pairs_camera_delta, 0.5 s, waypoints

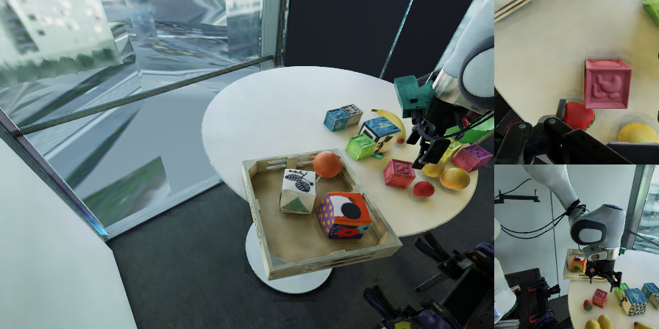R 416 -23 599, 0 69 72, 29 -69 66, 87. Camera 518, 0 -69 -72

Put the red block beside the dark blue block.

position x=+0 y=+48 z=+56 rotation rx=+0.0 ry=+0.0 rz=-0.1 grip=+1
